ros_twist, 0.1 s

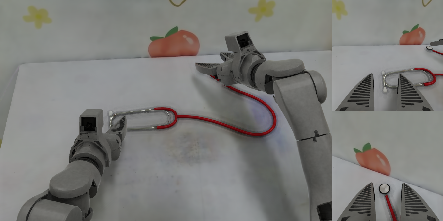R 701 -198 57, 72 31 -62, 40 -92 0, 75. L 518 95 54, 81 -10 -57, -11 -99 1, 65. Camera 31 -21 828, 55 -4 -84, -7 -100 0

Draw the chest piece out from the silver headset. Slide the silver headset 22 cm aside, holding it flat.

right_twist: {linear: {x: 0.000, y: 0.000, z: 0.000}, angular: {x: 0.00, y: 0.00, z: 0.00}}
right_gripper: {position: 0.076}
left_twist: {linear: {x: 0.000, y: 0.000, z: 0.000}, angular: {x: 0.00, y: 0.00, z: 0.00}}
left_gripper: {position: 0.066}
